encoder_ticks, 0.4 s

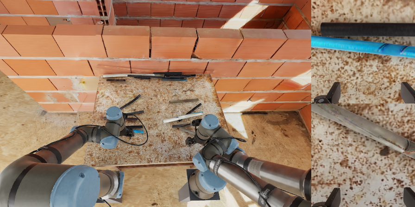R joints -53 -55 -160 -56 92 35, 218 -305 22, 0 0 -100, 3 -100 0, 88. L joints -95 -80 -148 -43 91 -7, 273 155 23, 0 0 -100, 4 -100 0, 87. Camera -137 -40 1024, 56 -1 -83, -2 -100 0
1446,1423,232,1412,3089,2450,88,971,1138,364,1555,3078,1969,87

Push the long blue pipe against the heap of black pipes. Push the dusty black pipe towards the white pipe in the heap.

1386,1243,255,1567,3089,2390,88,980,1043,396,1617,3077,1978,87
